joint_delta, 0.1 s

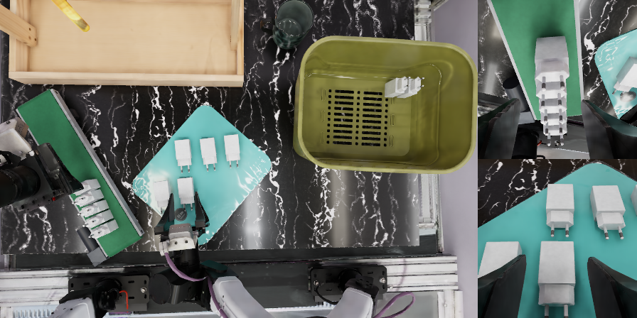R joints 80 127 63 36 73 26, 231 110 61, 99 9 -13, 9 -100 1, 56. L joints 9 91 78 -71 1 -13, 267 341 156, 12 1 -99, 38 -93 4, 56. Camera 313 0 741, 1 -4 -100, -2 -100 4

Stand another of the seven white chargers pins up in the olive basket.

R502518500532507485500 L500500500500500500501
